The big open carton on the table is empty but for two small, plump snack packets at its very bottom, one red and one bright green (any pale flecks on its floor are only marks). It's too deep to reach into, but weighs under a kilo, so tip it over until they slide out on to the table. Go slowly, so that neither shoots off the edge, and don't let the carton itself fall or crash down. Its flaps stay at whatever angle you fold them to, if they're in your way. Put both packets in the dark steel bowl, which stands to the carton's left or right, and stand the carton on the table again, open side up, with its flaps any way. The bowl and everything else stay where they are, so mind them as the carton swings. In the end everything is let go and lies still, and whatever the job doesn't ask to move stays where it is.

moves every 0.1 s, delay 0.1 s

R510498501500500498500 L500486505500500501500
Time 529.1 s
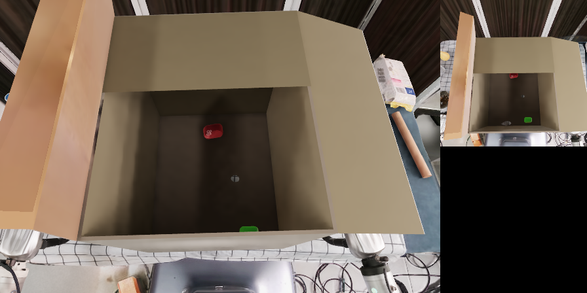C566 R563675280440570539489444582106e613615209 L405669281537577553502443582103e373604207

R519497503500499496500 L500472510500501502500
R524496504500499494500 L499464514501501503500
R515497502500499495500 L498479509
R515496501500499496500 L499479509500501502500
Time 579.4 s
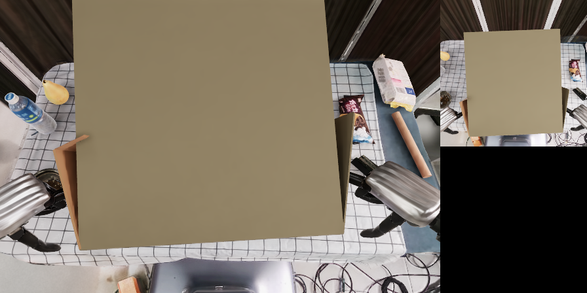C566 R558629276437575482446474580105e596548215 L432628271553584491553475581102e394547221

R489503483498495501500 L506504484497503499500
R489503483498495501500 L506504484497503499500
R489503483498495501500 L506505484497503499500
R489503483498495501500 L506505484497503499500
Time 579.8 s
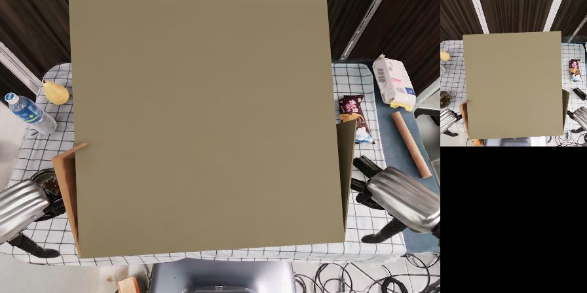C566 R558629274437575481446475580105e596548214 L432628269554584490554475581102e394547221

R489503483498495501500 L506505484497503499500
R489503483498495502500 L506505484497503500500
R489503483498494502500 L506505484497503500500
R489503483498495501500 L506505485497503499500
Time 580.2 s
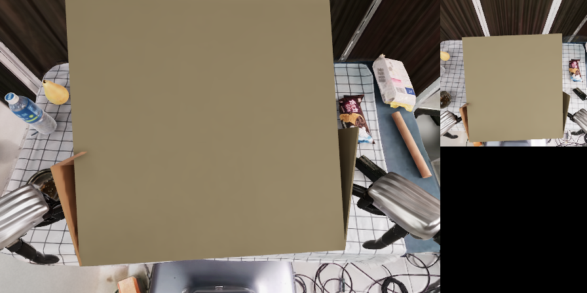C566 R559630272437575481446475581105e596548213 L432629266554584489554476580102e393547220

R489503483498495501500 L506505484497503499500
R489503483498495501500 L506505484497502499500
R489503483498495501500 L506505484497502499500
R489503483498495501500 L506505484497503499500
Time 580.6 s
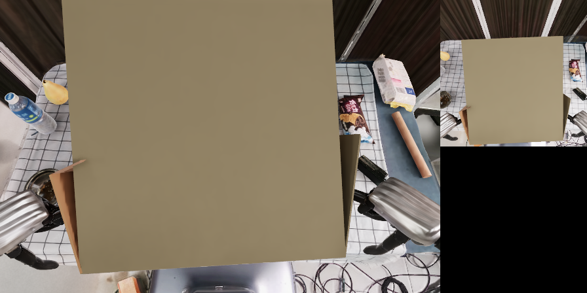C566 R559630269437575480446476581105e596548213 L432629264554583488554476580102e393547220

R489504483498495501500 L506505484497503500500
R489504483498495502500 L506505485497503500500
R489504483498495502500 L506505484497503499500
R489504483497495501500 L506506484497502499500
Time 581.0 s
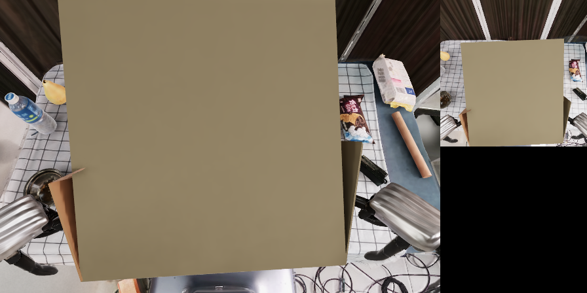C566 R559631267437575480446476580105e596548212 L432630262554583487555477580102e393547219

R489503483497495501500 L506506484497502499500
R489504483498495501500 L506505484497503499500
R489504483498495501500 L506506484496503499500
R489504483498495502500 L506506485496502499500
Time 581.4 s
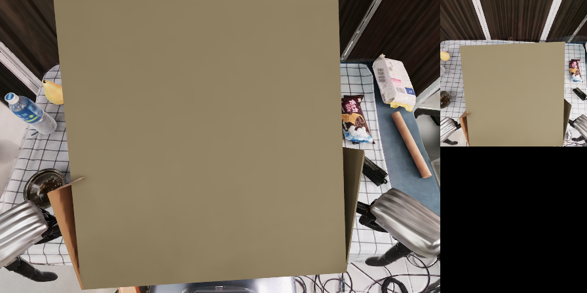C566 R559631265437575479446476580105e596548212 L432630259554583487555477580102e392547219

R489504483498495501500 L506506484497502499500
R489504483497495501500 L506506484497502500500
R489504483497495501500 L506506484497503499500
R489505482497496502500 L506506484497503499500
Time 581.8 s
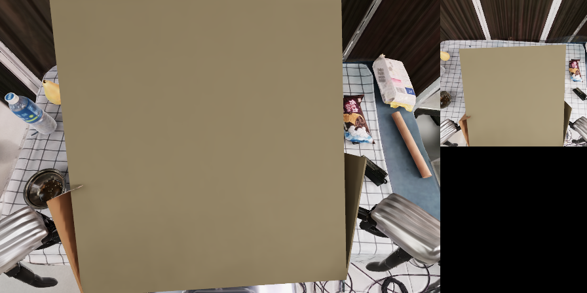C566 R559632262437575479445477581105e596548212 L432631257554583487555477580102e392547219

R489505482498496501500 L506506484496503499500
R489505483498495501500 L506506484496502500500
R489504484497495501500 L506506486497502500500
R489504485497495502500 L506506487497502499500
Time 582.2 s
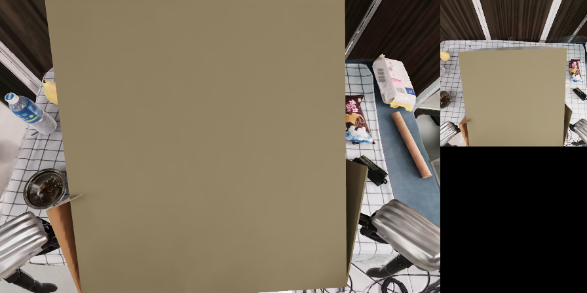C566 R559633260437575479446477581105e596548211 L432632255554583486555478580102e392548219

R489504487498495501500 L506505488497502499500
R489503488498495501500 L505505489497502500500
R489503488498495501500 L505505490497503500500
R489503488498495501500 L505504490497503500500
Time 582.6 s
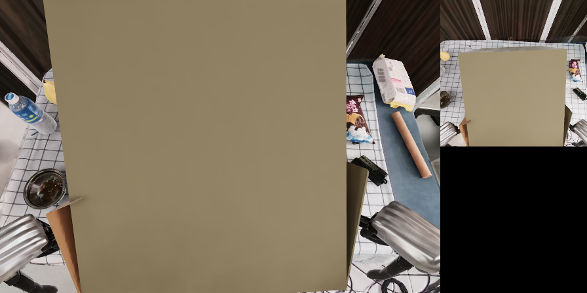C566 R559633259437574479446477581105e597548211 L432632254554583486555477580102e391548218

R489503488498495501500 L505504490497503500500
R489503489498495501500 L505504491497502500500
R489503489498495501500 L505504491497502500500
R489503489498495501500 L505505491497502500500
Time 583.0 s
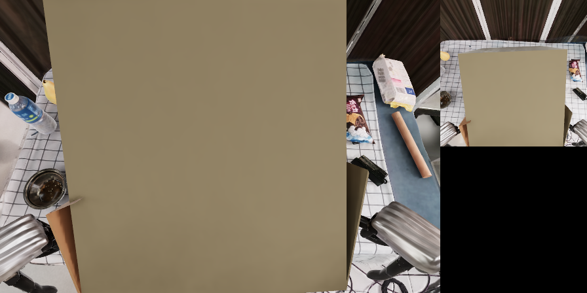C566 R559633259437574479446477581105e597548211 L432632254554583485555478580102e391548218

R489503489498495501500 L505505491498502499500
R489503489498495501500 L505505491498502499500
R489503489498495501500 L505504491497502500500
R488502489498495501500 L505504492497502500500
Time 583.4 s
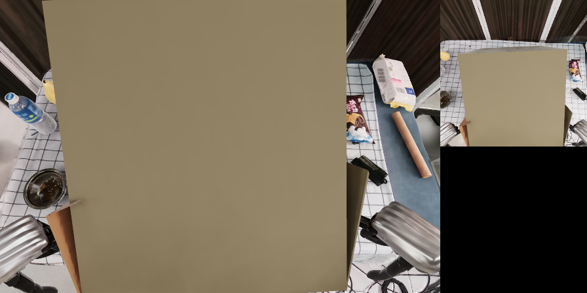C566 R559633259437574479446477581105e597548211 L432632254555583486555478580102e391548219

R488502489498495501500 L505504492497502500500
R489502489498495502500 L505504492498502500500
R489502489498495502500 L505504492498502500500
R488502489498495501500 L505504492497502500500
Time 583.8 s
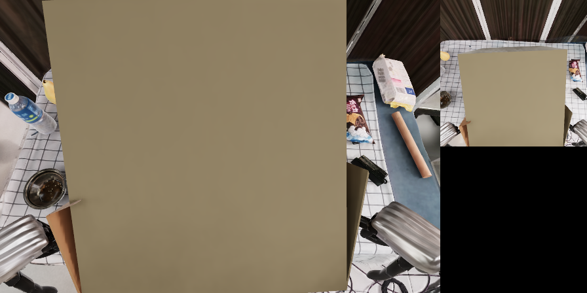C566 R559633259437574478446477581105e597548211 L432632254554583485555478580102e391548218

R488502489498495501500 L505504492497502499500
R489502489498495501500 L505504492498502500500
R489502489498495501500 L505504492498502500500
R488502489498495501500 L505504492497502499500
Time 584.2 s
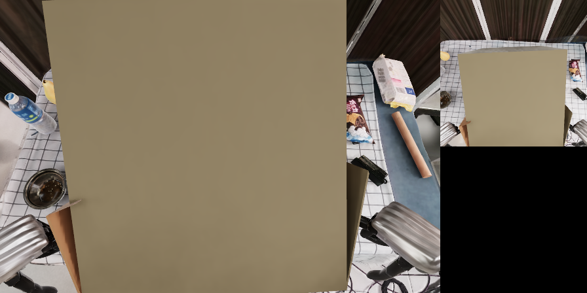C566 R559633259437574478446477581105e596548211 L432632254554583485556478580102e391548219

R488501493498495501500 L505503495498502499500
R488500496499495502500 L505501499
R488498503500495501500 L504499506
R488496509500495501500 L504497512500502500500
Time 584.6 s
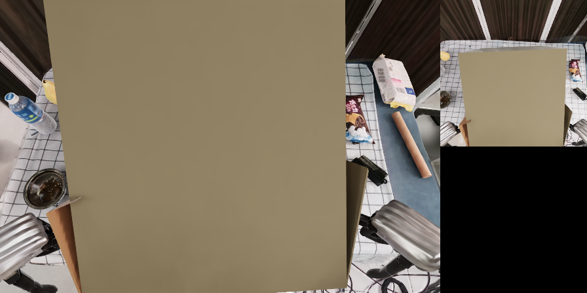C566 R559633261436574478446477581105e596548211 L432632255555582485555478580102e392548219

R488495514501494501500 L504497517501501501500
R488494517501495501500 L504496520
R487495519502496501500 L504497523501501501500
R487495520502496500500 L504497524502500501500
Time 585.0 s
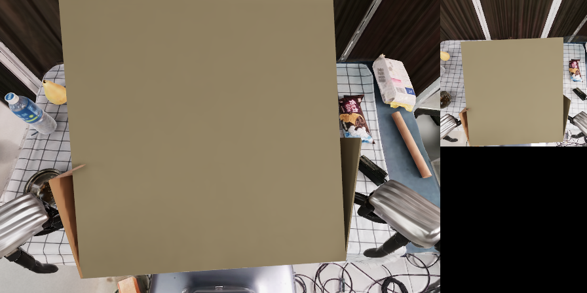C566 R559630270436574480446476581105e596548213 L432629264554583487555477580102e393547220

R487496521502496500500 L505498524501500500500
R487497522502496500500 L505499524501500500500
R487498521502497501500 L505500524501499501500
R487499521502497500500 L505501524501499501500
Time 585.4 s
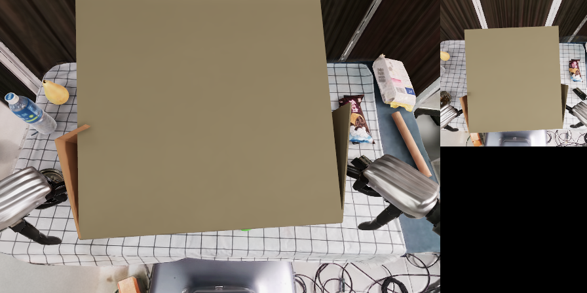C566 R558629281437576483447474581105e596549216 L431627276553584492553475581102e395547223

R487500521502497500500 L505503523501500500500
R488501520502497500500 L505504523501499500500
R488502519 L506504521501499501500
R488503518501498501500 L506505519
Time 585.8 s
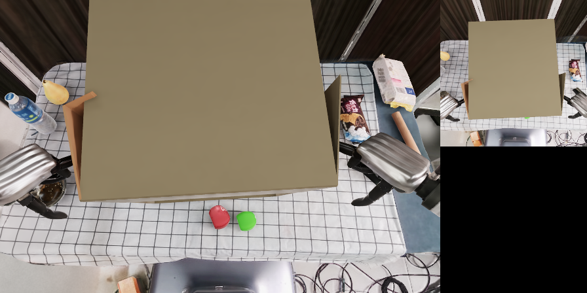C566 R557628292437577486448472581105e597552221 L431627288552585496550473582102e395549227

R488503516 L506505517501500500500
R488503514501498500500 L506505515
R488503512 L506505513500500500500
R489502511501497500500 L506505511
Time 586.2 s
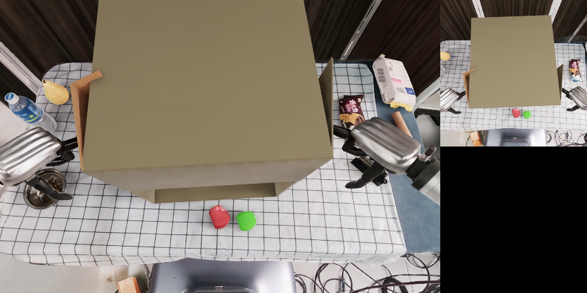C566 R556629301437577489450470581105e597554225 L431628296552586500548471583102e396551230

R489502508 L506505508500501500500
R489502507501498501500 L506505507
R489502506 L506505506500501500500
R489502504 L506504504
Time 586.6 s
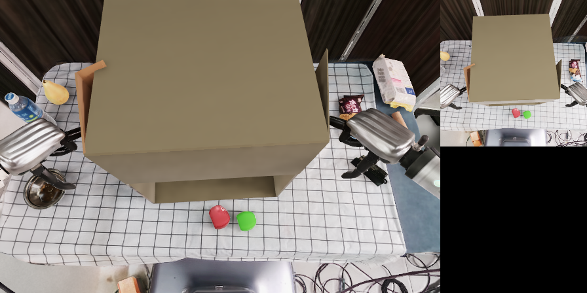C566 R556630306438578491450469581105e597556228 L431629302551586502547470583102e397552233

R489500501 L507503501
R490498501500498500500 L506502501499501500500
R490497503 L506502503
R490497503 L506502502
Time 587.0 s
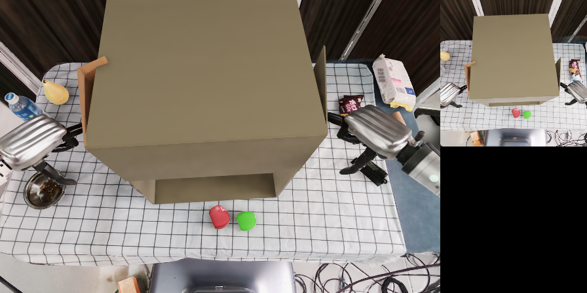C566 R556630308438578491451470582105e597557229 L431629304550586503546471584102e397553234

R491496502 L506502501500501500500
R491495501 L505501501
R490495500501498501500 L505501500
R490495499502498502500 L505501499
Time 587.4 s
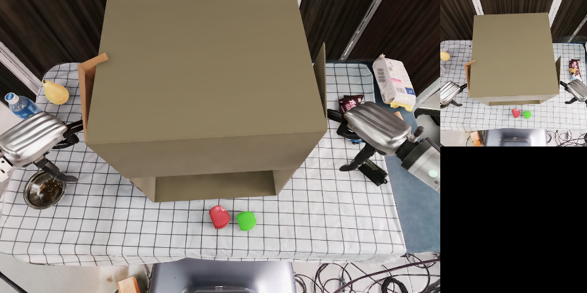C566 R556630309438578491451471582105e596557229 L431629305550587503546470584102e397553234

R491495498501497502500 L506501498
R491495498501497502500 L506501498
R491495498501497501500 L505501497
R490495498501497502500 L505501497
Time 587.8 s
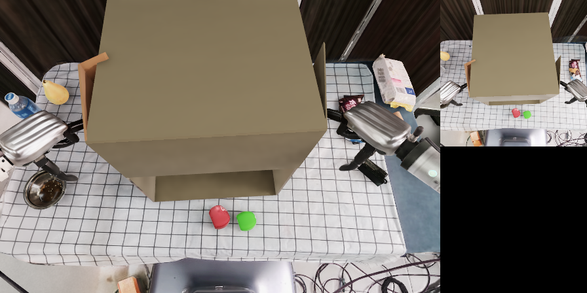C566 R556630310438578491451470582105e596557229 L431629305550587503546470584102e397553234

R490495498501497502500 L505501497
R490495498501497502500 L505501497
R491495498501497502500 L505501497
R491495498501497501500 L505501497
R491495498502497501500 L505501497
R491495498502497501500 L505501497
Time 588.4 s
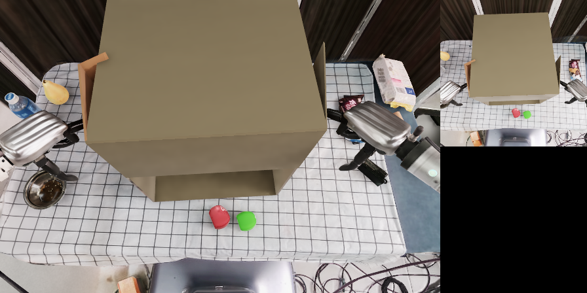C566 R556630310438578491451471582105e596557229 L431629306550587503546470584102e397553234

R490495498501498502500 L505501497
R490495498501498502500 L505501497
R490495498501497502500 L505501497
R491495498501497502500 L505501497
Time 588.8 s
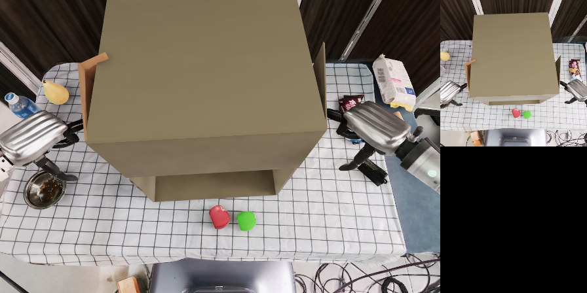C566 R556630310438578492451470582105e596557229 L431629306550587503546470584102e397553234

R491495498501497502500 L505501497
R500494501501497502500 L499503495
R510493504501496502500 L492505493
R511506510502499501500 L489517499499500499500
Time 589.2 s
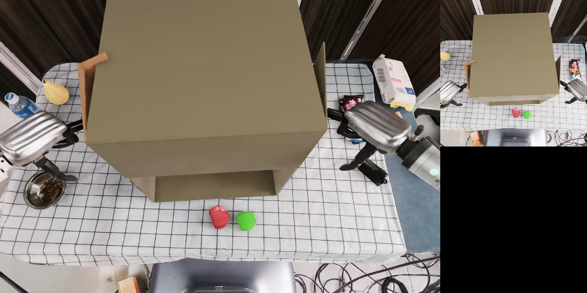C566 R556630310437577490450470581105e597558230 L431629305551586503547470583102e397554235

R512523515502503500500 L486530508499496501500
R510535516499505500500 L485539512498493502500
R510536518499506500500 L487539513498493502500
R507525513499504500500 L489529509498494501500
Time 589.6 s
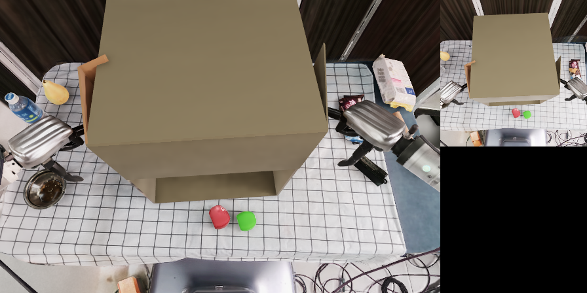C566 R558637315436577492451467581105e599566235 L429638308551586505545468583102e395562239

R506526513499505499500 L491529509498494501500
R504530517500507499500 L492535513498493502500
R504525511499506500500 L493530508497494502500
R503523509499505500500 L495526506498494502500
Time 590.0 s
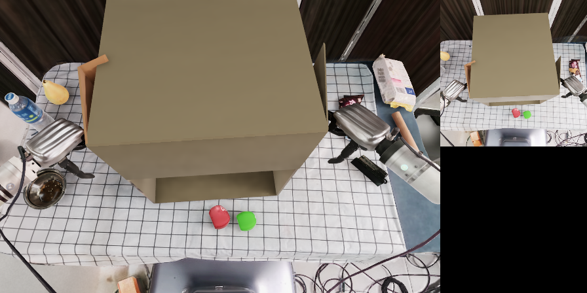C566 R557648320436577496455467583105e599574240 L429648313551586507540468586102e395570244

R502524513500506499500 L496529509499493502500
R500519508498504499500 L498524504497495501500
R499509502 L498514499497497501500
R499504500 L499509497497499502500
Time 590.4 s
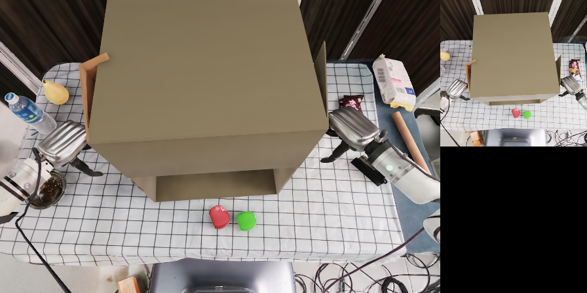C566 R557654323436576499459467585105e599579242 L430654316550586511535468588102e395575246

R497504499 L500508497497499502500
R495504499 L501508496497500502500
R492504498 L502508495
R490504497 L504508495
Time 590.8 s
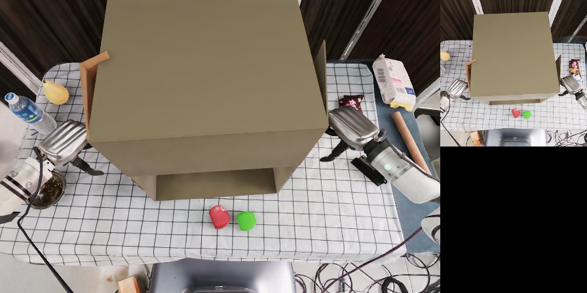C566 R557654324436577500460467586105e599579242 L430654317550586512534468588102e395574246

R487503496 L505509495
R488500500 L505505498498500501500
R488496503499497501500 L505501502
R489492506501497501500 L505497505498502500500
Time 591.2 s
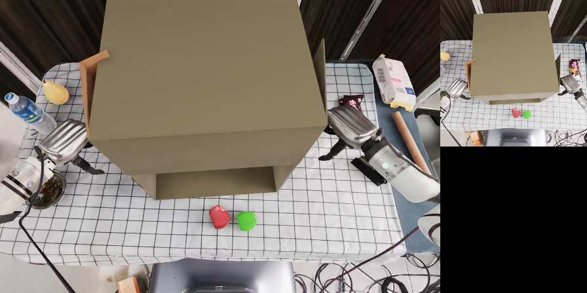C566 R556654325436577500462468587105e599578242 L430654318549586512533469589102e396574246

R489488507502497501500 L505492507
R490482508501497501500 L505487506500503499500
R491477509502496501500 L506482507500503499500
R491472506503496501500 L505478504501503500500
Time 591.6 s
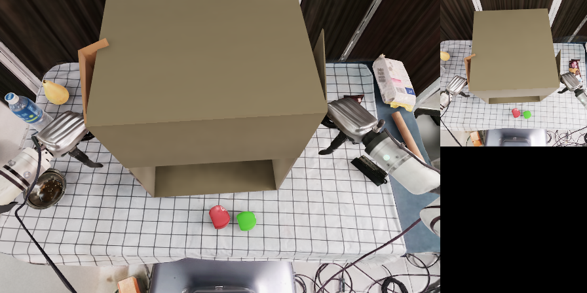C566 R556650328436576499462469587105e597576243 L430651321550586510533470590102e397571246

R492471502502496501500 L506476500501504500500
R492471492501494501500 L505477491500505499500
R493473484502493500500 L505479484500506500500
R493474478502493500500 L505480480500506500500
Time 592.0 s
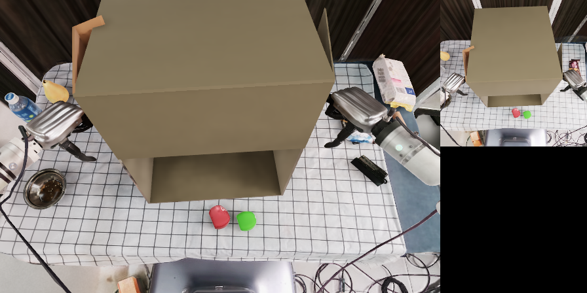C566 R556642327436577497459469586105e597570241 L430642321550586509535470589102e398565244

R492474477501494501500 L505480479500505500500
R492475476502494501500 L506481477501505500500
R492476475502494501500 L505482477501505500500
R493478473502494501500 L506483476500506500500
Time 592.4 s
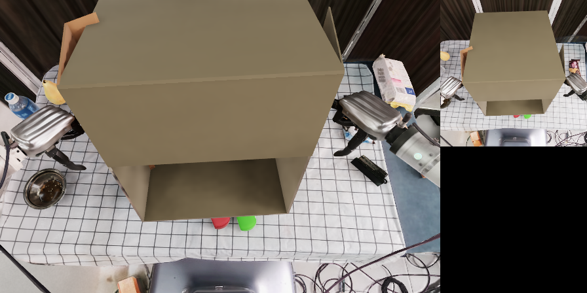C566 R557635319437578493455470584105e597562235 L429635313550587506540471587102e397558239

R493479472502494501500 L506485475500506500500
R493480472501494501500 L506485474500506499500
R493480472501494502500 L506485474499505498500
R492480472501494503500 L507486474499505498500
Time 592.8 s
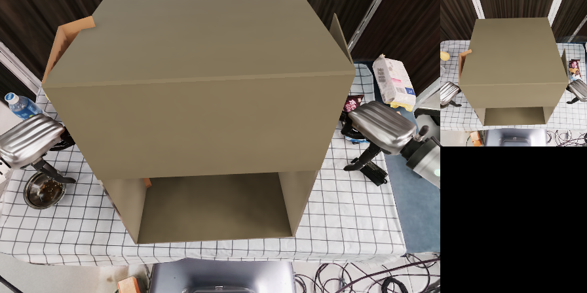C566 R558629308439579490451472582105e597556228 L429630304549587503544472585102e397552233

R492482472500494503500 L507487474499505498500
R492482472500495503500 L507488474499504498500
R491483473500495503500 L507489475499504498500e498490482
R491487482500496503500 L507492483499503498500
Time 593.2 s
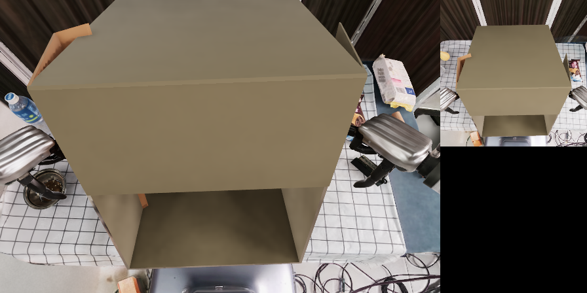C566 R559625298439578487448473581105e596551222 L429626294550586499547473584102e396548227

R491487485501496503500 L507493486499503499500
R490488484501496503500 L506494485499503499500
R490488484500496503500 L506494486500503499500
R490490487500496503500 L506495488500502498500
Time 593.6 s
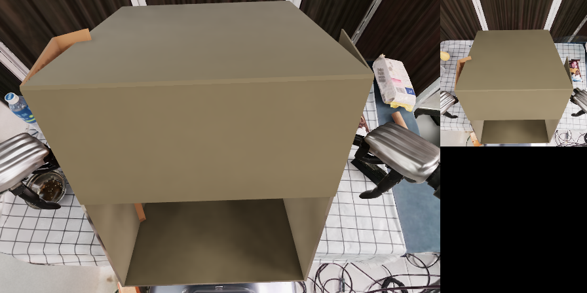C566 R559623293438577485448474581105e595549218 L429624290550586498548475584102e396546223

R490490489501496502500 L506495490499502498500
R490491489501496503500 L506496490499503498500
R490490489501496503500 L507496490500503498500
R490490489501497503500 L506496489
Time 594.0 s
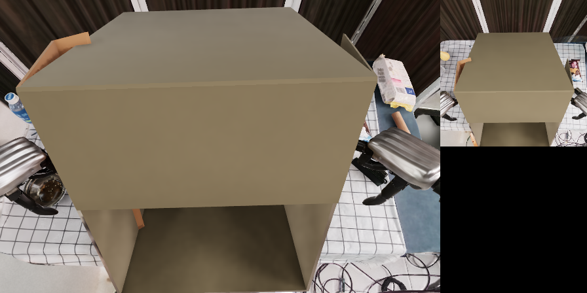C566 R559622290439577484447474581105e594548216 L429623287551586496549475584102e396545221

R489490489501497503500 L506495489
R489491491501496503500 L506496491
R490492494501496503500 L506497494
R490493496501496503500 L507498495
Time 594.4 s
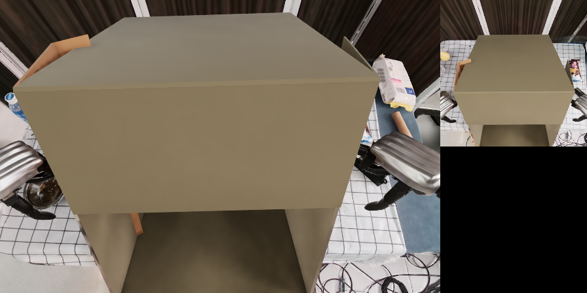C566 R559621288438577484447475581105e594547214 L429622285551586496549475584102e396544220

R490493496501497502500 L507498495
R490493496501497502500 L507498495
R490493497501497503500 L507498495
R490493497501497503500 L506498496
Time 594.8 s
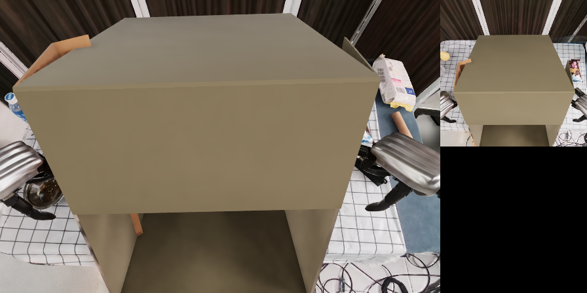C566 R559621287438577483447475581105e594546214 L429622285551586496549475584102e396544220

R490493497501497503500 L506498496
R490493497502496502500 L506498496
R490493497502496502500 L506498496
R489493497501497503500 L506498496
R489493497501497503500 L506498496
R489493497501497503500 L506498496
R490493497501497503500 L506498496
R490491497501497503500 L506495496
R489488498501497503500 L506493496
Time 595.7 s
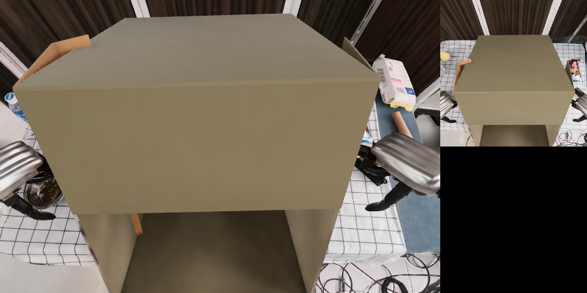C566 R559621287438577483447475581105e594546214 L429622285551586496549475584102e396544219

R490487500502497502500 L506492499
R490488502502497501500 L507494501
R490490505502497501500 L507496503
R489491507503497502500 L506497506501501499500
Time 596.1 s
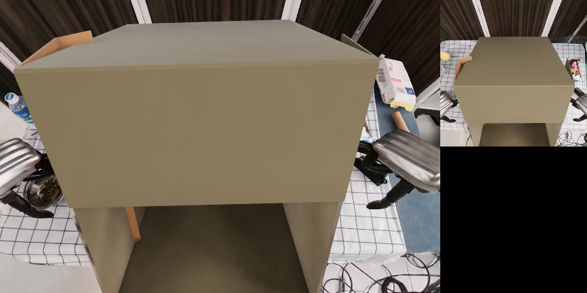C566 R559619288438577484447475581105e593546214 L429620286551586496549475584102e397543219

R489492511503497502500 L507498510
R489493513503498502500 L507498513501501499500
R489494516503498502500 L507499515501500500500
R489494518503498502500 L507500517501500500500
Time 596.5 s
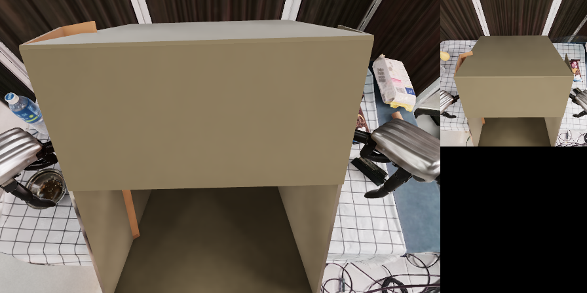C566 R559619294438577486448473581105e593547216 L429619291551586499548473584102e397544221

R489495521502499501500 L507501520501500500500
R489496523502499501500 L507502522501500500500
R489497525503499501500 L507503523501499500500
R489498526503500501500 L507504524501499500500
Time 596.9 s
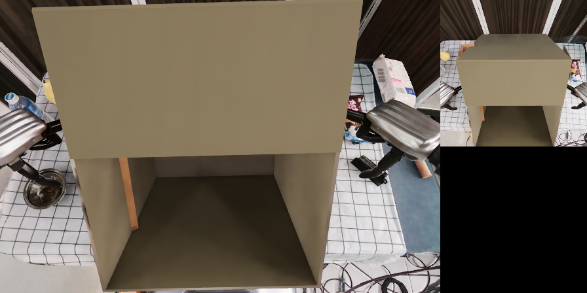C566 R559618303438578490450471582105e594549220 L429618301550586503545471584102e398546225

R489499527502500501500 L507506526500499499500
R489500528501500502500 L508507526499498499500
R489501528501500502500 L508508526499498499500
R489502528501501502500 L507509526499498499500
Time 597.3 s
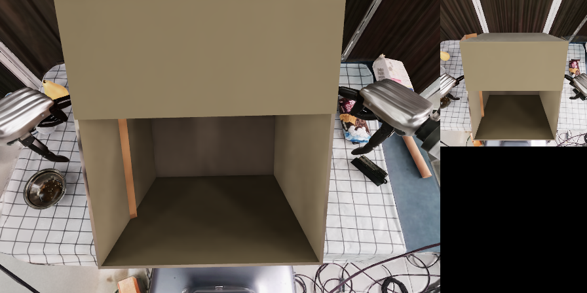C566 R558618315437578494454469583105e594553227 L430619314551586507541469586102e399549231

R488504529501501503500 L508511527499498499500
R489505529501501503500 L508512527499498498500
R489507528501501502500 L508514526500498498500
R488508528501501502500 L508515525500498499500
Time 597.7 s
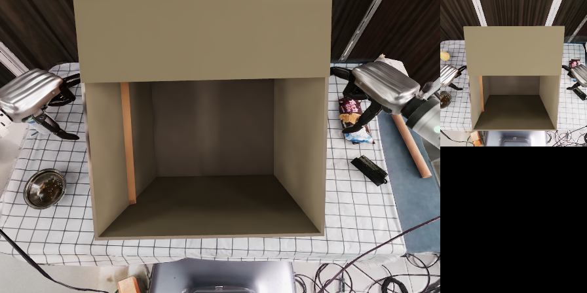C566 R557620328436577498458467585105e594559234 L430621326552585511536467587102e400554238

R488509528501501503500 L508516524499498499500
R488510527501501503500 L508517524499498498500
R488511526502500502500 L507518523500499499500
R489512526502500501500 L507519522500499499500
